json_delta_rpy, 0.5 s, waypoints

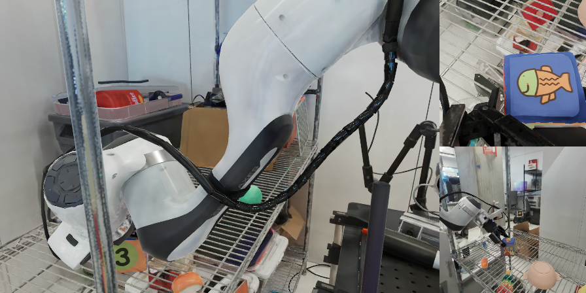R 747 154 66, 36 -61 -70, -85 -53 2, 88. Camera 305 617 469, 41 -85 -31, -90 -44 0

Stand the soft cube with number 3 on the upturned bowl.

{"arm": {"position": {"x": -4.8, "y": 1.6, "z": -13.8}, "rotation": {"roll": 1.5, "pitch": -0.1, "yaw": 0.2}}}
